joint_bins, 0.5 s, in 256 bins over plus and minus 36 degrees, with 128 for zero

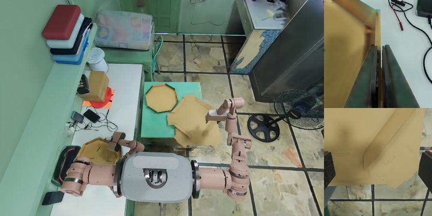R joints -54 66 89 -103 30 137 8, 424 -414 191, 1 -1 -100, 0 -100 1, 82. L joints -70 -107 137 -110 86 115 -86, 272 441 120, 23 79 -57, 96 -29 -1, 3. Camera -15 -29 1345, 43 2 -90, 3 -100 0

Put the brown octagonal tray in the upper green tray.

128 128 128 128 128 128 128 254 123 141 133 142 108 135 105 0
